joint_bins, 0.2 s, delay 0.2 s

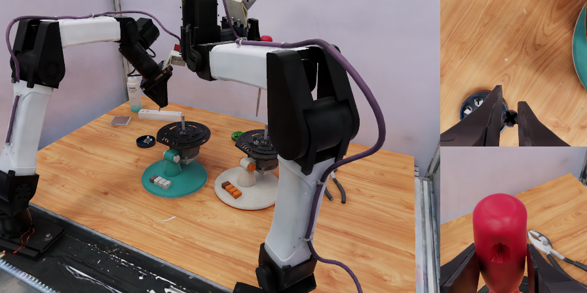R joints 48 88 78 12 83 0, 366 -152 375, 82 -58 -1, -58 -82 -2, 28. L joints -10 119 114 -60 28 48, 461 165 170, 27 -53 -80, -90 -44 -2, 10. Camera -369 -308 585, 81 28 -52, 33 -94 1

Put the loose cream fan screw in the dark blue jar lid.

128 128 128 128 128 128 0 132 133 122 133 124 132 14
